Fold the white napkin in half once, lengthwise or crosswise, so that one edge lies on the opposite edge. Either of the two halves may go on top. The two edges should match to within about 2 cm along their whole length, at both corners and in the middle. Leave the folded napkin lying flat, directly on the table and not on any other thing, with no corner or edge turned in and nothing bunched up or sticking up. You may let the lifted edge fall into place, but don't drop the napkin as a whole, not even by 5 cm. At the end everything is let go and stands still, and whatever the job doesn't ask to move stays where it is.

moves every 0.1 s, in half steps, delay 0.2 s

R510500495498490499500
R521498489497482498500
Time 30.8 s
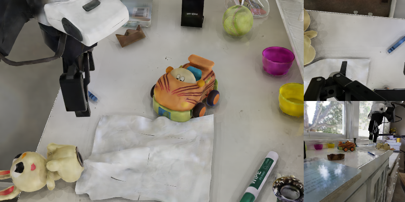C539 R474610388504598521499479598088e357510366

R540498480495466497489
R558496470492456498489
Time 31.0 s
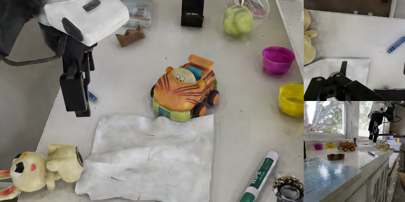C539 R474610388504598521496479598088e358509366

R570496466492450498486
R576496464491446499494
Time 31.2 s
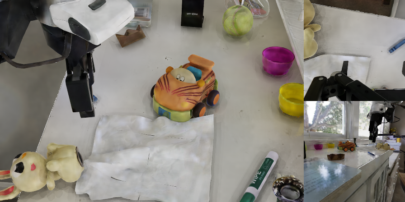C539 R477610386504598520486480597077e360509366

R576496464489444498488
R573496465488444500493
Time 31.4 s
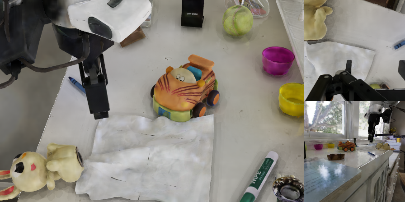C539 R482609384503598519474482595071e366507365

R572496467488444500489
R570496466488444500494
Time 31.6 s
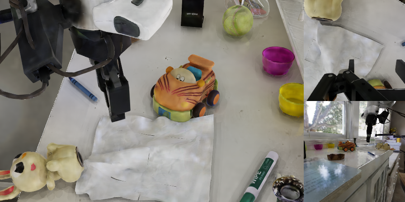C539 R486609382502598517461485591063e371506366

R570498466488444500489
R570500463488444500494
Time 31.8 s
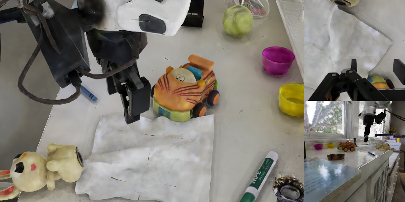C539 R491609380501599515449488585057e377506366

R570502463488444500490
R570504463488444500500
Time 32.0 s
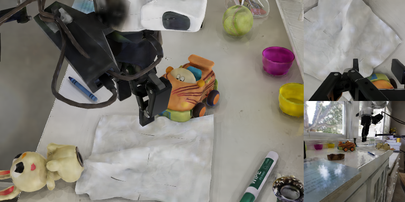C539 R495610377501599513438490578052e382505367

R570508463488444500495
R570512463488444500500
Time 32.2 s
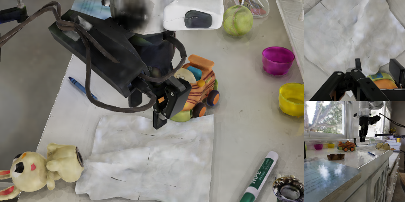C539 R500610375500599511428493569047e387505368

R570516463488444500500
R567518463488448500500
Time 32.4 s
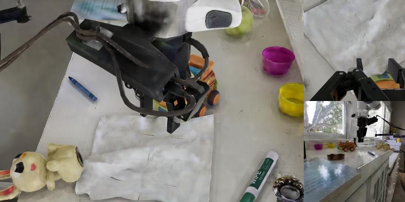C539 R504611373500600509419495558045e391506369

R554514472491460499500
R551512475491464499500
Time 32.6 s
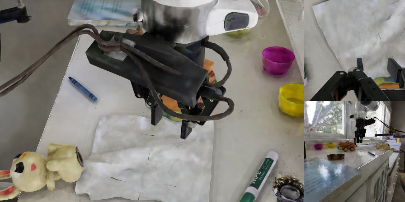C539 R508613371499600507412496547045e396506370

R546508479492468498500
R543506479493470496500
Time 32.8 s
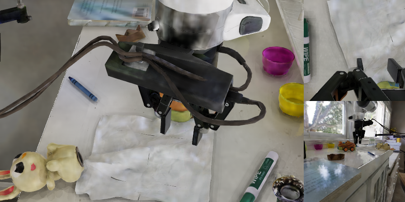C539 R511614369498600505408496539045e400507372

R540504480493474496500
R535502481495480497500
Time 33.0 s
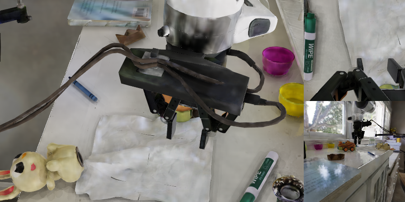C539 R513615368498600504406497533045e402507372

R534502483495482497494
R534502483496482495495
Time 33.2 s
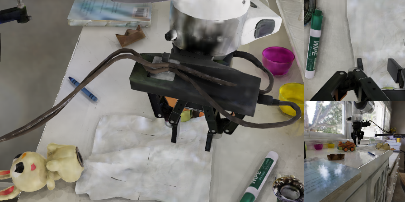C539 R514616367498600503404497528045e404508373

R535504484494482494500
R535504484494482494500
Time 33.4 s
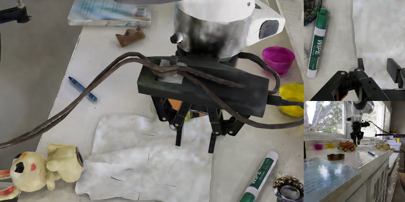C539 R515616367498600502403497524040e405508373

R532502487496486495500
R526500488496490495500
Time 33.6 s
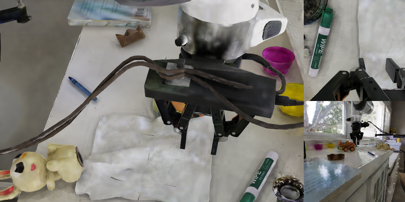C539 R517617366498600502402498520040e406508373

R521498489496494495500
R518496490498496496500
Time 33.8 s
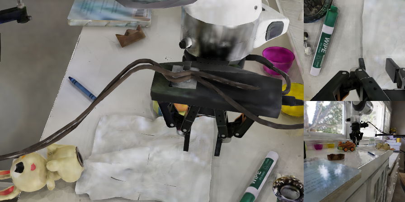C539 R518617366498600501402498518040e407509374

R518496490
R518496490
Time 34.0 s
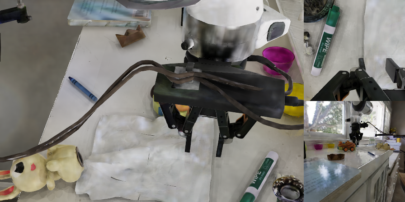C539 R518617366498600501402498518040e407509374

R516498493
R509500496
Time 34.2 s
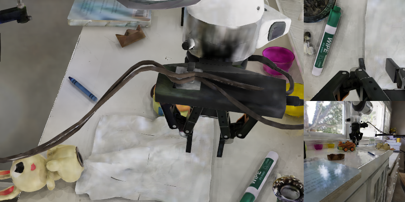C539 R519617365499600501401499517040e408509374

R505500499
hold
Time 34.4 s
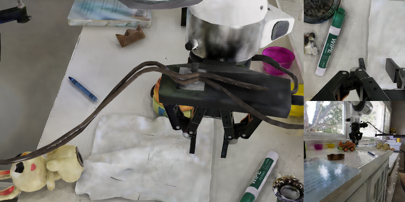C539 R520617365500600501401500517040e408509374

hold
hold
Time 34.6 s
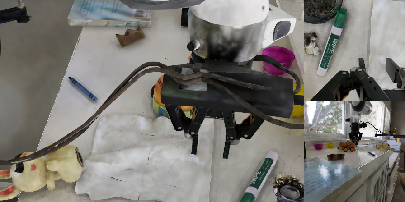C539 R520617365500600500401500516040e408509374

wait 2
R498506499
R498510496
R499514495
R499518495
R498522496
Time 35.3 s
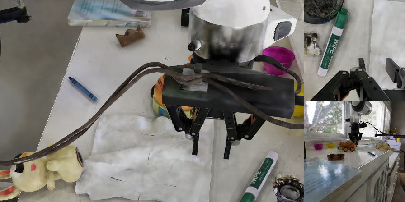C539 R520617364500600500401500516040e409509374

R497522498
R496524500
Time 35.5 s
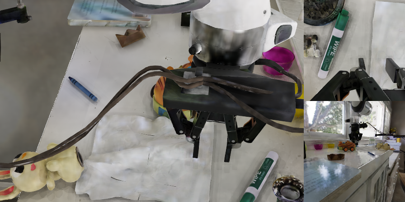C539 R521618364500600500401500516040e410509374

R495524501
R495522501
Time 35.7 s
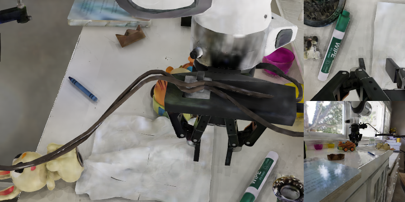C539 R521620363500600499401500516040e410510375

R493522503
R493522503
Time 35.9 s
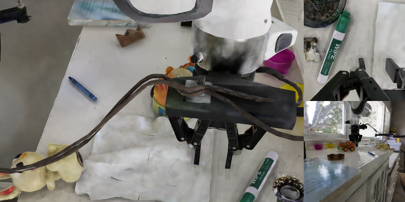C539 R521621363499600499401500516040e411510375

R492522505
R492524505
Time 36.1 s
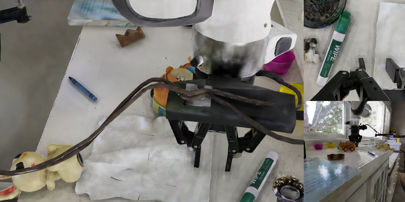C539 R521622363499600498401500516040e412510375

R492524505
R500500500500500500500
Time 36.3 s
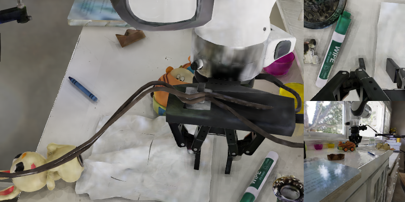C539 R521623363500600498401500516040e412510375

hold
hold
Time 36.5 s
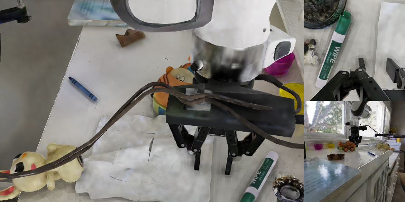C539 R521623363500600498401500516040e412510375

hold
R498502499500500500460
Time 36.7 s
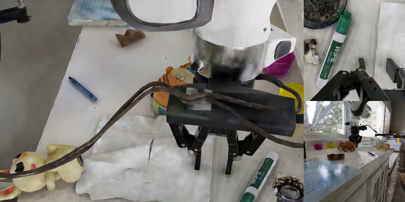C539 R521623363500600498401500516040e412510375

R497502501500500500460
R497502501500500500463
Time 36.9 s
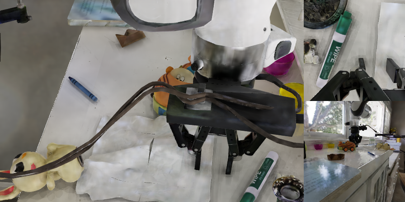C539 R521623363500600498401500516037e412510375

R497504501500500500472
R497504501500500500482
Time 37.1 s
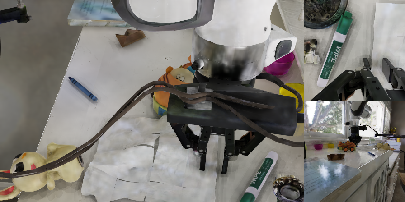C539 R522623363500600498401500516018e412510375

R495506501502500501491
R495504501502500501491
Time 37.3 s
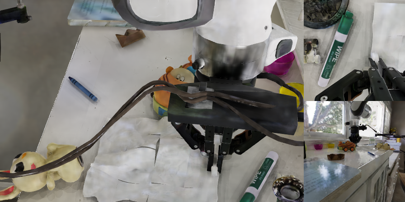C539 R522623363500600498401500516009e412510375

R495504501502500501491
R495504501
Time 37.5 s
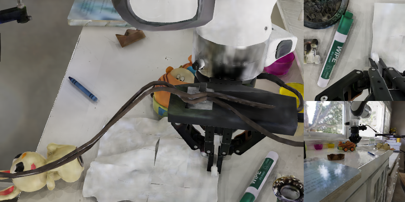C539 R522623363500600498401500516009e412510375

R495504501
R495504501
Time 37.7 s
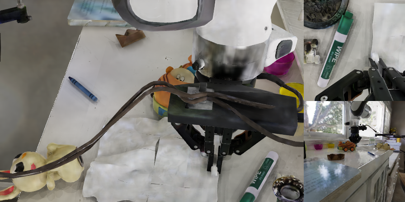C539 R522623363500600498401500516009e412510375

R495504501
R493492496498500485491
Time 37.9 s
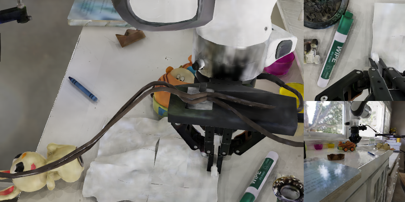C539 R522623363500600498401500515009e412510375

R491478492495500469491
R483464490492502455491
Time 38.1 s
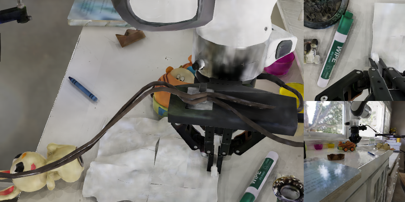C539 R522623363501600498401501515009e411510375

R472448492494504449491
R463432496496504446491
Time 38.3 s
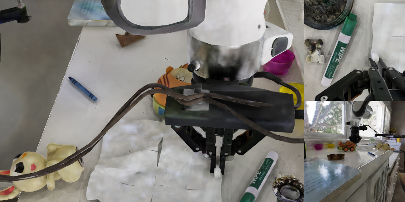C539 R523622361511599495402511514009e408509374

R456418499498502442491
R460400501497502447491
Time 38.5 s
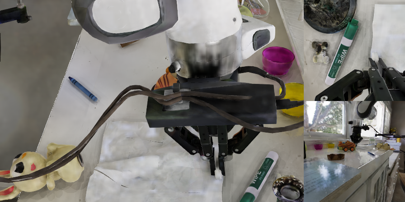C539 R522620360523597492404524513009e401507371

R461388502499502452491
R474368500501504468491
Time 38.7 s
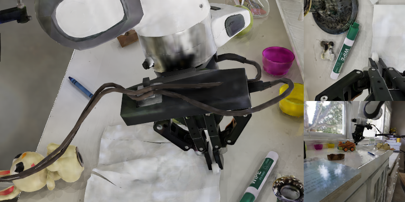C539 R521614359536593490408537512009e392506369

R487356494503504480491
R506352490505504489491
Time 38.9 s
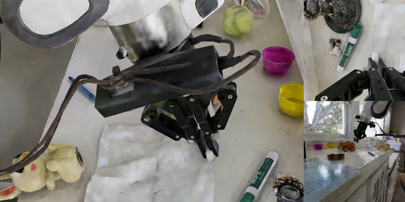C539 R519607359545589489412546511009e383505367

R518358483502504497491
R530378481
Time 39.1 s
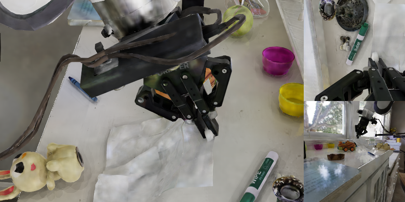C539 R519597358549586490414550512009e377506366

R540400485
R533436492
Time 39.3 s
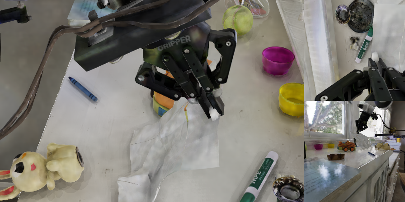C539 R520587356550586489415551512009e374506365

R524464496504502505491
R515484498504502505491
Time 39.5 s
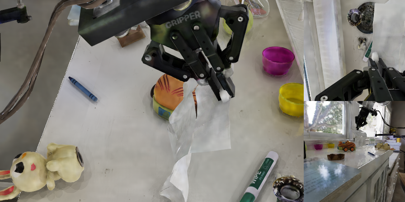C539 R523581355551585489415552512009e374506365

R510492499504502505491
R509492501504502505491
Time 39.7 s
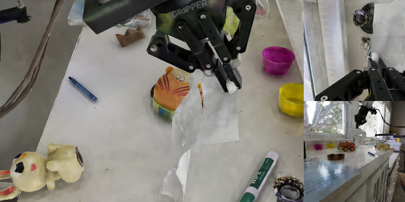C539 R523580355551586489415552512009e374506365

R507488500
R507488500
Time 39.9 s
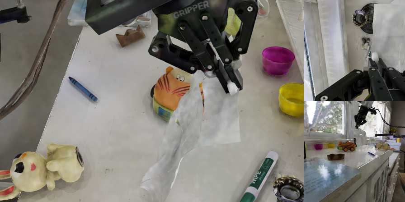C539 R523581355550586489415551513009e375506365

R505490499
R503496499
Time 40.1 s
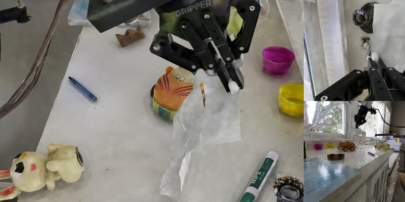C539 R524580355549586490415550513009e376506365

hold
hold
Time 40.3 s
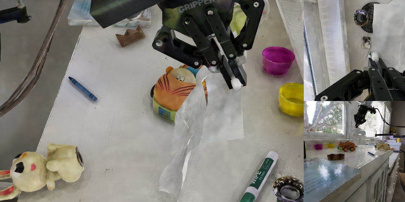C539 R524579355549587490414550514009e376506365

hold
hold
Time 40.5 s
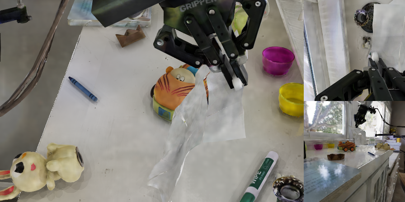C539 R525579355549587490414550514009e376506365

hold
hold
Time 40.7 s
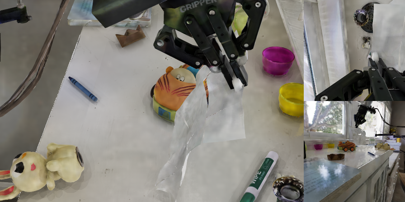C539 R525579355548587490414549514009e376506365

hold
hold
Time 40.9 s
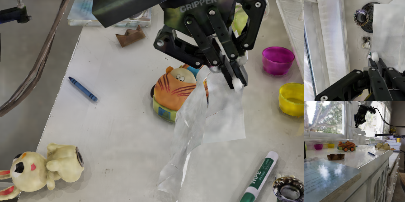C539 R525579355548587490414549514009e376506365

hold
hold
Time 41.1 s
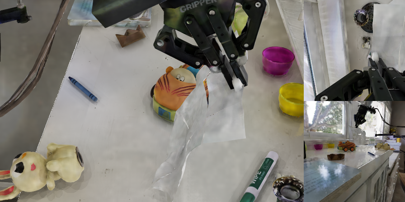C539 R525579355548587490414549514009e376506365

hold
hold
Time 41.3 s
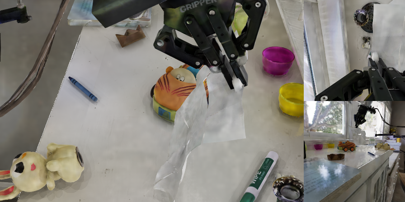C539 R525579355548587490414549514009e376506365

hold
R490510501503498499491
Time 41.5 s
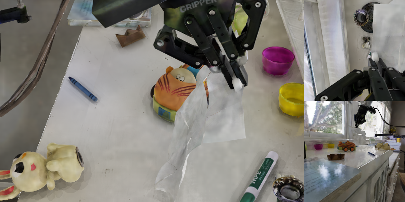C539 R525579355548587490414549514009e376506365

R482520503504498498491
R461528507
R444530511
R425528515503498495491
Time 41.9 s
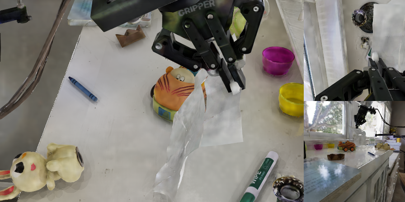C539 R523582355547588490413548514009e376506364

R410526513502500492491
R425516511501500491491
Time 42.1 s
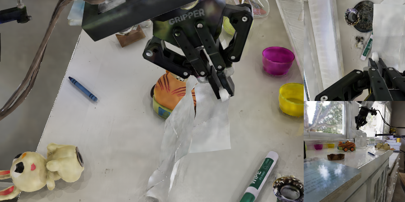C539 R519585356546588492413547514009e373506364

R420518512500500493491
R416522514499502495491
